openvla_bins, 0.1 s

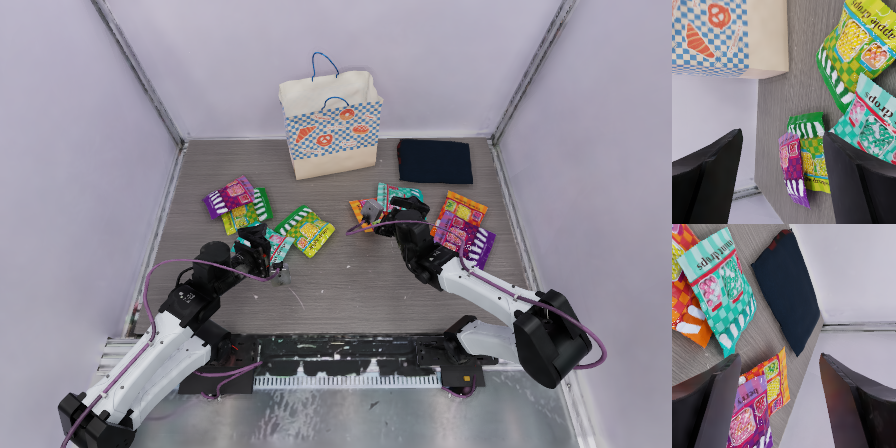R 188 -43 933, -11 -63 77, 37 -75 -56, 60. L -175 36 873, 61 -45 66, 8 86 51, 61. Camera 972, -2 -50 -87

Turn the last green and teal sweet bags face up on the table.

128 128 128 128 128 128 173 128 128 128 128 128 128 174
